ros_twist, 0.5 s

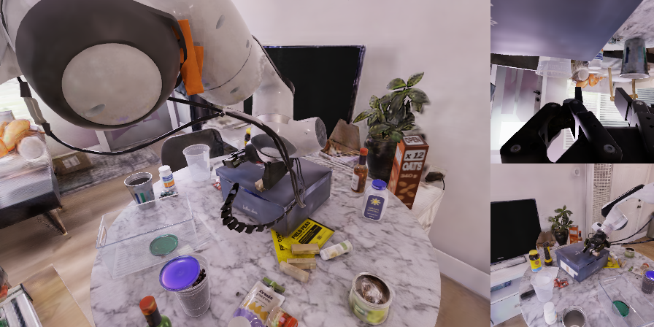R 659 90 208, 1 90 -44, -100 -2 -5, 44. Camera 151 -423 575, 66 58 -47, 63 -77 -7

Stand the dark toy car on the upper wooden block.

twist: {linear: {x: -0.033, y: 0.115, z: -0.014}, angular: {x: -0.21, y: -0.04, z: 0.16}}
gripper: {position: 0.044}
